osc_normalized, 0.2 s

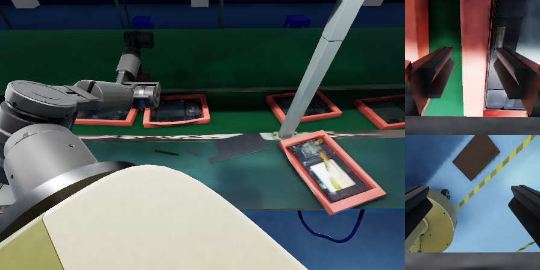R 462 -417 129, 2 1 -100, 3 -100 -1, 78. L 446 797 36, 0 1 -100, 78 -63 0, 44. Base. Head 46 47. Camera 99 43 675, 48 48 -74, 71 -71 0

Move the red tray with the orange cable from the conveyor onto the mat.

[0.000, 0.000, 0.000, 0.000, 0.000, 0.000, -1.00, -0.002, 0.003, -0.014, 0.000, 0.000, 0.000, -0.19, 0.000, 0.000, 0.000, 0.000, 0.000]
